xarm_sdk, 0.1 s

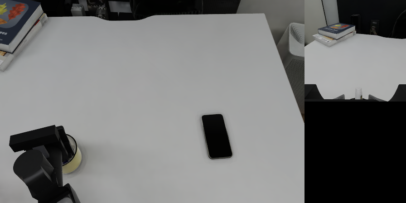R 434 241 109, 93 27 -25, 28 -96 0, 46. Camera 147 -19 771, 52 -1 -86, 0 -100 1
arm.set_servo_cartesian([434.3, 241.2, 108.7, 179.9, -75.5, 16.2])
arm.set_gripper_position(525)

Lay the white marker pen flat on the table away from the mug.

arm.set_servo_cartesian([448.5, 243.8, 99.5, 176.6, -75.2, 19.9])
arm.set_gripper_position(523)
